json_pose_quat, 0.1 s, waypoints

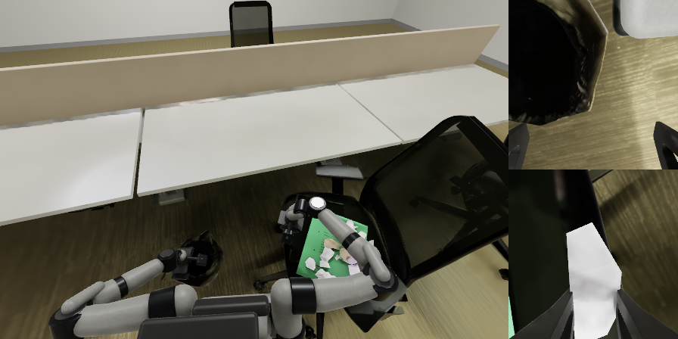R 349 -229 554, 0 0 -100, 36 93 0, 28. L 258 244 419, -2 -1 -100, -100 6 2, 89. Camera -117 -48 1466, 68 -4 -73, -6 -100 0
{"right": {"position": [0.349, -0.229, 0.554], "rotation": [0.000, 0.181, 0.983, -0.001], "gripper": 0.028}, "left": {"position": [0.258, 0.244, 0.419], "rotation": [0.010, 0.686, -0.728, -0.001], "gripper": 0.089}}

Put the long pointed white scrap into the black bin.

{"right": {"position": [0.366, -0.177, 0.543], "rotation": [0.001, 0.152, 0.988, -0.003], "gripper": 0.000}, "left": {"position": [0.242, 0.270, 0.429], "rotation": [0.010, 0.706, -0.708, -0.004]}}
